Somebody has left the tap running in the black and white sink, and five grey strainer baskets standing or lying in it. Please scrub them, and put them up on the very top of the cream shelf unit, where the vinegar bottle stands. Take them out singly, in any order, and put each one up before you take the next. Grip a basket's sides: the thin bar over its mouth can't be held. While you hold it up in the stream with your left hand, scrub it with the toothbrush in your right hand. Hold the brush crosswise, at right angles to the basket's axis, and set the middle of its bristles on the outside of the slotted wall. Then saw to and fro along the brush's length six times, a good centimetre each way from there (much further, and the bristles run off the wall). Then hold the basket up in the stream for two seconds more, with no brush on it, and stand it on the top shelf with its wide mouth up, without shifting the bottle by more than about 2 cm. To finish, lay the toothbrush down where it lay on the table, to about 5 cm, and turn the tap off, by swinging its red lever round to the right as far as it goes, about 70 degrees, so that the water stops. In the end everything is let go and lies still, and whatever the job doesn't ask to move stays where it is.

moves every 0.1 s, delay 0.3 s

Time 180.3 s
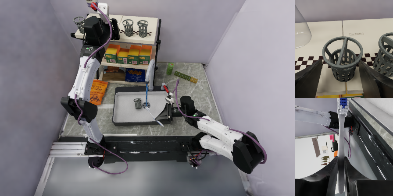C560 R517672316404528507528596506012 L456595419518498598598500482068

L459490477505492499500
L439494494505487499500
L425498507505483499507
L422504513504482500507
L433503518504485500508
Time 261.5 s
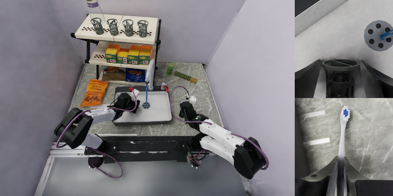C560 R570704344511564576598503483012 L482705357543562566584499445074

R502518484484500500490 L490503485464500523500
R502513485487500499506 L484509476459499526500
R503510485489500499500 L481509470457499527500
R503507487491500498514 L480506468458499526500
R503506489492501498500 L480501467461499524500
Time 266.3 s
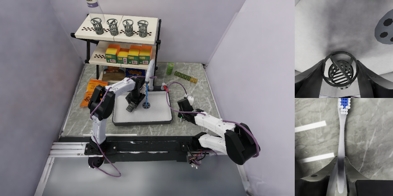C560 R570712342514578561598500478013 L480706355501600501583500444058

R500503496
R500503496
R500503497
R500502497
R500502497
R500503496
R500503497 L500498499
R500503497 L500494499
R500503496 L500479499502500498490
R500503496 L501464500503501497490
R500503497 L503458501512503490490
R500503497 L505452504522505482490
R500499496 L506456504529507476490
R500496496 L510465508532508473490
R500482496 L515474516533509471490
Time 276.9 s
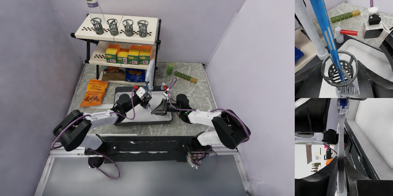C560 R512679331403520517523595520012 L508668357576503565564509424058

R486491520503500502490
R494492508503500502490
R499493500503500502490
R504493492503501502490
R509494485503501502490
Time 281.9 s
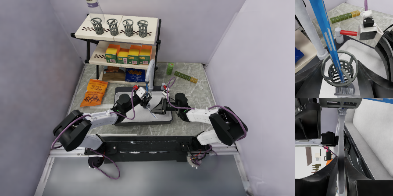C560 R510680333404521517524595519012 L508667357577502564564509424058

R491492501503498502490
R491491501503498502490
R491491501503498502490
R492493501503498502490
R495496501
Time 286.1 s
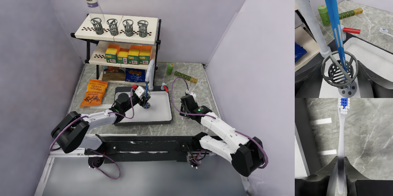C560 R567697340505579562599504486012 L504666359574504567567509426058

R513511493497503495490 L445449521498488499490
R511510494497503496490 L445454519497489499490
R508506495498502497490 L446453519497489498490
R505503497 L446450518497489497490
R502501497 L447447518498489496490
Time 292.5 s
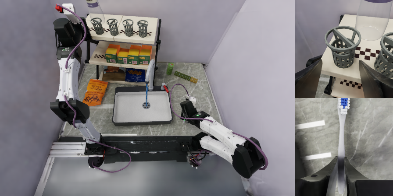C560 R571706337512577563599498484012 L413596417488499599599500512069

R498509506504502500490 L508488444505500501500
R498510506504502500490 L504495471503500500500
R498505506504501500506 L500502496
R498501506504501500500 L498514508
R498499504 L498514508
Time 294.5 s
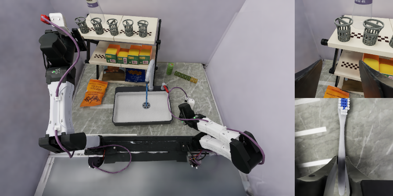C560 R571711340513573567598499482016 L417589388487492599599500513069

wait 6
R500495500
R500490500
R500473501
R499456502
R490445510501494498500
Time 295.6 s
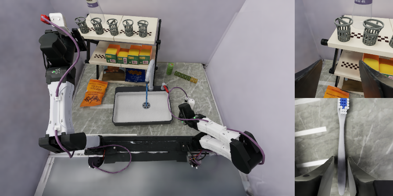C560 R571711339513573567598499482026 L417589388487492599599500513069

R484444514500488495500
R470456525499477490507
R457467535499468486507
R447474545500462485510
R440473552502459487506
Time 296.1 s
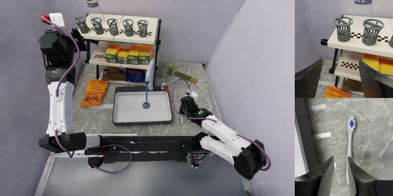C560 R567691345509568573599502486027 L417589388488492599599500513069

R444472556505463491506
R448471558507468495500
R461482552506477498500
R472491547504485499500
R482495535504490501500
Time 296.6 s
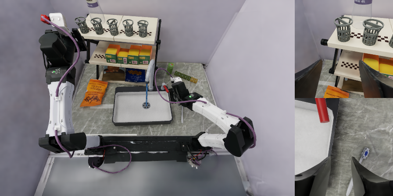C560 R551682362494570571596485523039 L417589388488492599599500513069

R488494528504494502500
R490492518504495503500
R491491514504495503500
R492492511504496503500
R493493510503496503500
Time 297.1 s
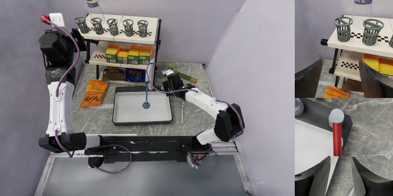C560 R544681374487570570592482535039 L417589388488492599599500513069

R493493510503497503500
R493494510503497503500
R494494509503497503500
R496496506502498502500
R497498503
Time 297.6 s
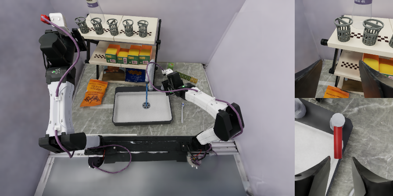C560 R543680376485569571591482537039 L417589388488492599599500513069

R498499501
hold
hold
hold
R500505501
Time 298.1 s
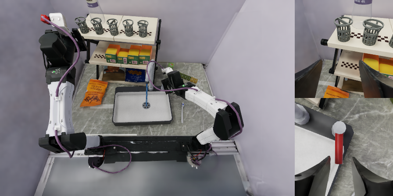C560 R541679378482567572591483538039 L417589388488492599599500513069

R500509502
R500518506
R500526508500501499500
R501532508499502499500
R503538507
R504533505
R504527504
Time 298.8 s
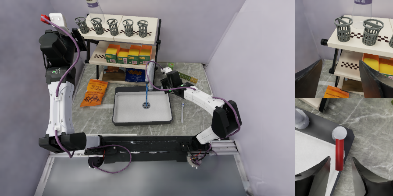C560 R540682381482566573591483538039 L417589388488492599599500513069

R504517501500502500486
R504511499500502500486
R505509497499502499490
R506510495
R507511494
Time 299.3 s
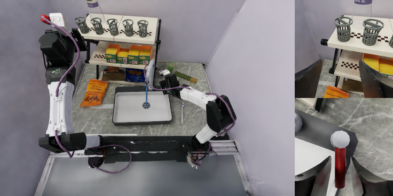C560 R539690384483567572591483537031 L417589388488492599599500513069

R507511494
R506510495498501498486
R505507497499501499486
R504503499500501499490
R503502499
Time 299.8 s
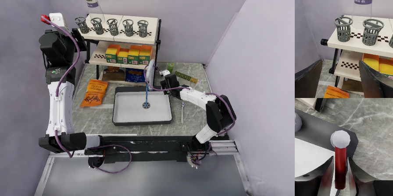C560 R540691383483567572591483537024 L417589388488492599599500513069

R503502499
R503502500
R503502499500501499484
R503502499
R503502499
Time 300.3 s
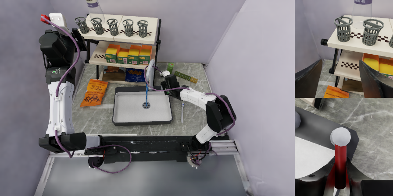C560 R540692383483567572591483537017 L417589388488492599599500513069

R503502499
R503502499
R504502500500496499490
R505502501500491499490
R507502502500482499490
R508502504500473499490
R509502505500467499490
R509502505500464498490
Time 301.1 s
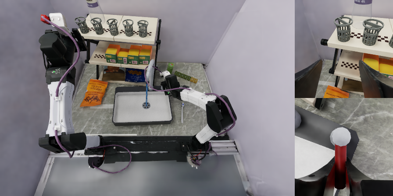C560 R540692383480567572590484540017 L417589388488492599599500513069

R508502506501463498490
R508501506501463497490
R507501507501463496490
R507501507501463496490
R506501508501462497490
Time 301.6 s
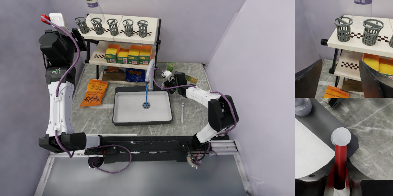C560 R542692384453566559570486570016 L417589388488492599599500513069

R505501507502462497490
R504501507502462498490
R504501505502462498490
R503501504502464498490
R502501502503466499490
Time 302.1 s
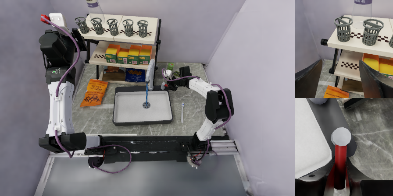C560 R543692387435566537538487591016 L417589388488492599599500512069

R502501499503473499490
R502501497503479499490
R503501496503485499490
R503501495502490499490
R503501495501493500490
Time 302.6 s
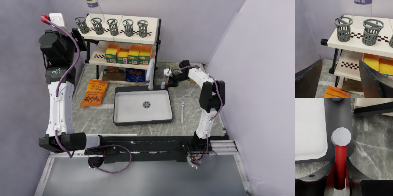C560 R543692391426566509500487599016 L417589388488492599599500512069

R503501494500494500490
R503501494500495500490
R503501494499496500490
R502501494
R503501494
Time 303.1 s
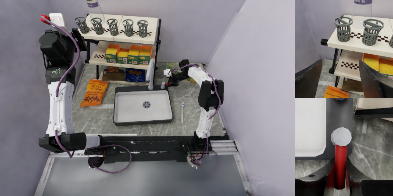C560 R543692392426567505492484598017 L417589388488492599599500512069

R503501494
R502501494
R502501494
R503501494
R503501493497503500508
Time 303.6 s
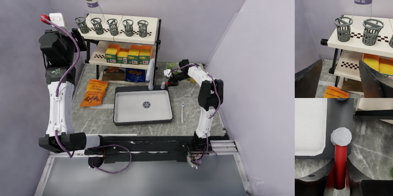C560 R543692392425566504490482598017 L417589388488492599599500512069

R503501492497506500500
R503501492497506500514
R503501492496506499513
R501498492495505499511
R496491494497504501500
R493490494497504502500
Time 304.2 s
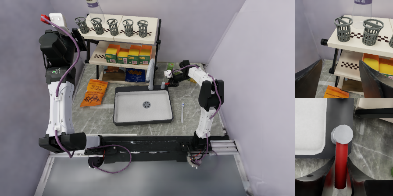C560 R545694392426567505491481598024 L417589388488492599599500512069

R492490494497504502500
R493482495498503502508
R494475496499502502508
R497462497498504502520
R499452499497505502515
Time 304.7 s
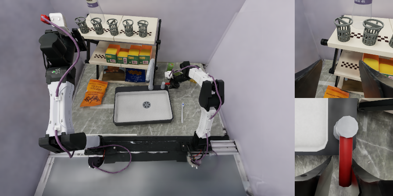C560 R546695391427568506493484599031 L417589388488492599599500512069

R505441501494512502519
R511436499491517502510
R514440496488520502513
R518446495486521502507
R515461495487518502507
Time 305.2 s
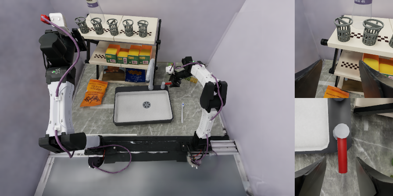C560 R546683391427568509500487599057 L417589388488492599599500512069

R511473494489514501500
R505485494492509501500
R502489497496505500500
R501490500499503500500
R501489502
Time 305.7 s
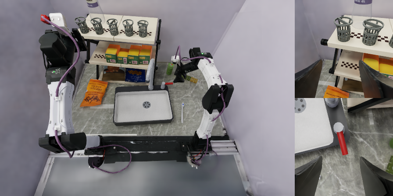C560 R551667390428568515520500598069 L417589388488492599599500512069

R501490503
R501491503
R500492503
R500495502
R501496501
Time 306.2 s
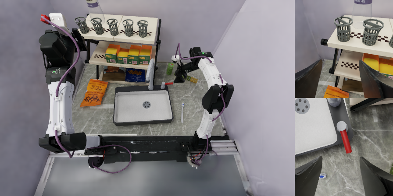C560 R552667389429569514523504597069 L417589388488492599599500512069

R501498501
R501498500
hold
hold
hold
hold
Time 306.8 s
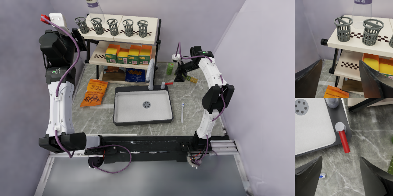C560 R552665390429568516524503597069 L417589388488492599599500512069

hold
hold
hold
hold
hold
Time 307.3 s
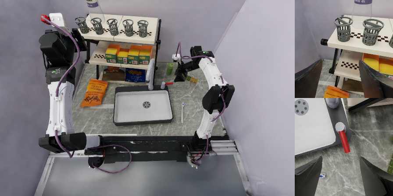C560 R552665390429568516524502597069 L417589388488492599599500512069

hold
hold
hold
hold
hold
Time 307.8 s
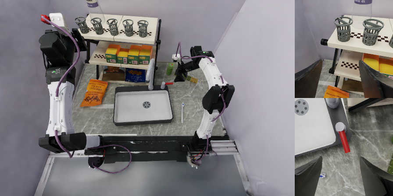C560 R552665390429568516524502597069 L417589388488492599599500512069

hold
hold
hold
hold
hold
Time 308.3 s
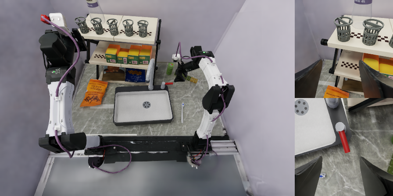C560 R552665390429568516524502597069 L417589388488492599599500512069

done
